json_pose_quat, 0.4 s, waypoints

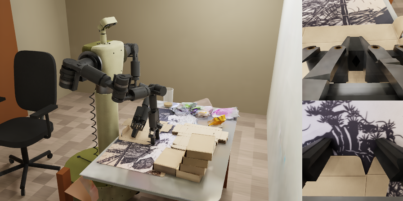R 419 -156 11, 6 0 -100, -3 -100 0, 60. L 274 -155 24, -4 -78 -63, -100 5 0, 0. Camera 953 -1672 864, -33 88 -34, 94 35 0
{"right": {"position": [0.419, -0.156, 0.011], "rotation": [0.000, 0.999, -0.014, 0.030], "gripper": 0.060}, "left": {"position": [0.274, -0.155, 0.024], "rotation": [0.315, 0.621, -0.654, 0.296], "gripper": 0.000}}

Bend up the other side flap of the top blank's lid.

{"right": {"position": [0.411, -0.156, 0.012], "rotation": [0.005, 1.000, -0.015, 0.027]}, "left": {"position": [0.274, -0.154, 0.022], "rotation": [0.312, 0.622, -0.658, 0.290]}}
